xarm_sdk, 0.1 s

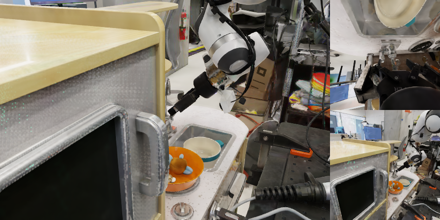R 687 -325 168, 70 20 -69, -18 98 11, 88. Camera 272 433 563, 46 -78 -42, -86 -51 0
arm.set_servo_cartesian([686.6, -325.3, 168.1, 171.2, 45.8, -175.9])
arm.set_gripper_position(850)

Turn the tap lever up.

arm.set_servo_cartesian([674.4, -341.1, 176.2, 171.8, 44.4, -178.0])
arm.set_gripper_position(849)
